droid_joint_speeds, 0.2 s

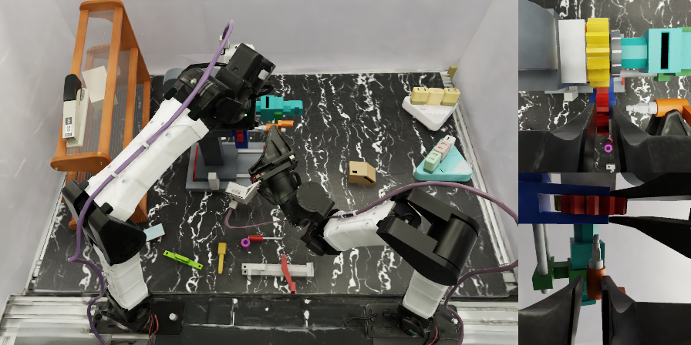R joints 56 100 39 75 25 -103, 330 3 251, 84 50 23, -26 -1 97, 18. L joints -42 103 120 -70 -28 -32, 348 69 284, 70 0 -72, -1 -100 -1, 12. Camera -172 -4 921, 52 4 -85, 2 -100 -4

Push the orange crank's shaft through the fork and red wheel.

[0.00, 0.00, 0.00, 0.00, 0.00, 0.00, 1.00, 0.00, 0.00, -0.01, 0.01, 0.00, 0.00, 0.99]
